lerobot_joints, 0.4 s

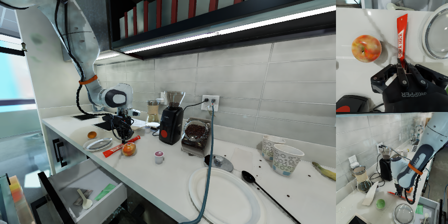R joints 31 23 -17 -134 15 152 1, 478 108 23, -7 -1 -100, -1 100 -1, 14. Camera 91 -410 355, 85 48 -21, 50 -86 4
{"j1.pos": 30.9, "j2.pos": 22.7, "j3.pos": -16.7, "j4.pos": -134.5, "j5.pos": 15.0, "j6.pos": 151.5, "j7.pos": 0.9, "grip.pos": 15}

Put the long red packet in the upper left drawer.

{"j1.pos": 34.3, "j2.pos": 9.4, "j3.pos": -20.9, "j4.pos": -138.2, "j5.pos": 7.0, "j6.pos": 143.4, "j7.pos": 7.5, "grip.pos": 9}
